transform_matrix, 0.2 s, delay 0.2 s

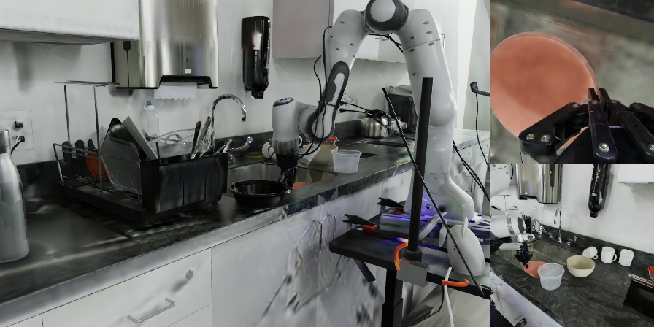R 432 151 -50, 5 -20 -98, -24 95 -21, 4. Camera -403 1349 353, 65 -74 -20, -75 -66 1
matrix: -0.969 -0.241 0.046 0.432 -0.246 0.948 -0.202 0.151 0.005 -0.207 -0.978 -0.050; gripper: 0.004

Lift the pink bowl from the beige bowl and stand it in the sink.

matrix: -0.970 -0.234 0.059 0.440 -0.241 0.943 -0.230 0.151 -0.002 -0.238 -0.971 -0.075; gripper: 0.000
